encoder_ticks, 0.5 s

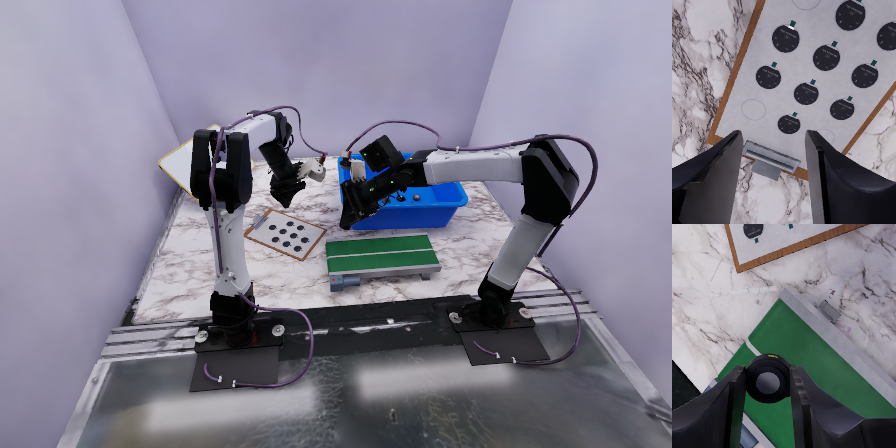R joints 48 89 65 -20 -13 18, 236 30 141, 29 66 -69, 63 -67 -38, 28. L joints -15 108 95 -71 21 83, 361 189 123, 1 -36 -93, -99 13 -6, 40. Camera -386 112 710, 73 -6 -68, -8 -100 0
2593,3060,2782,1816,1903,2256,28,1878,3280,3132,1245,2284,2989,40

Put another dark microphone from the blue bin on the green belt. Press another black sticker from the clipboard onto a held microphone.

2681,3135,2851,1715,2072,2124,15,1870,3329,3083,1269,2081,2999,40
